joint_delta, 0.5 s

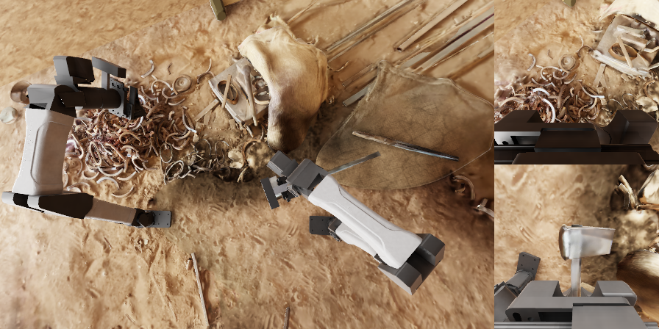R joints 49 82 66 -75 -3 -63, 160 -248 106, -6 1 -100, 93 37 -5, 16. L joints -6 104 109 -68 9 17, 393 333 203, 43 -20 -88, -42 -91 1, 50. Camera 119 -126 794, 15 11 -98, 2 -99 -11

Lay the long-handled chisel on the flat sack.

R282477516480511331484
